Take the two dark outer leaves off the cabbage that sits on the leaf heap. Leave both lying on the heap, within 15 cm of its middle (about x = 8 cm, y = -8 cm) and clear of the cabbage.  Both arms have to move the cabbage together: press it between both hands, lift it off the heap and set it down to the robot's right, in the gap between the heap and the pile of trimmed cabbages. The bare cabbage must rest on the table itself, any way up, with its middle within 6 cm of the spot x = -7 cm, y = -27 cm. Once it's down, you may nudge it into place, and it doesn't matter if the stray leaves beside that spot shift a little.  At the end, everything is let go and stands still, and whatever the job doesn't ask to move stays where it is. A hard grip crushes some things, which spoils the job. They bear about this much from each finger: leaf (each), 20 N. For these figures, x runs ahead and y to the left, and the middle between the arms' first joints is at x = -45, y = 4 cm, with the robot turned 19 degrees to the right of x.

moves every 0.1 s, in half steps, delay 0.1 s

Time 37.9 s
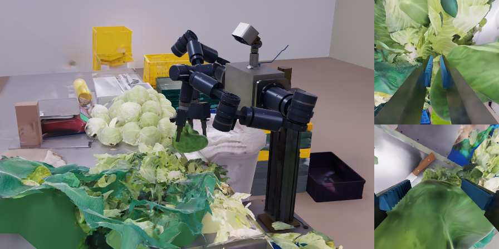C520 R511681698507599485572484432085e505574772 L489672665479598498494501600012e541612610

R404488578523442525500e497492516 L485504559521440514500
R407492575523442525500 L488516570523440513500
R408496573523442525500 L489524577523442513500
R412504568523440525500 L491534584525442513500
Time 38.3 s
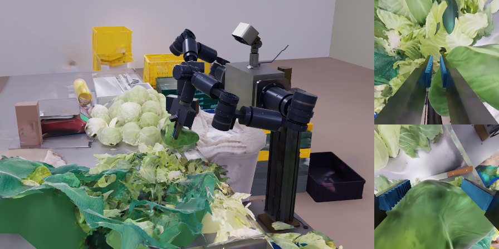C520 R490679716492600503595509469086e502573775 L486675676469595500450483585012e540613615

R416508563523440525500 L492542588527442514500
R422512557523440525500e508490507 L492548593527444514500
R426516552524440523500e511488504 L491552597529446515500
R436522543520446522500 L490558594527452514500
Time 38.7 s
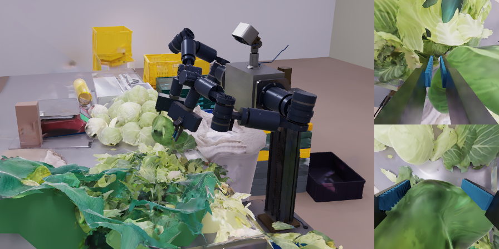C520 R472681730470595513595528516087e501572778 L485686693458591502422463550012e538618625

R447528534517454519500 L486558586523458513500
R462538524512466513500 L486556569518470509500
R469544515507476509500 L484556556514482507500
R483548507503486503500 L485552535509490505500
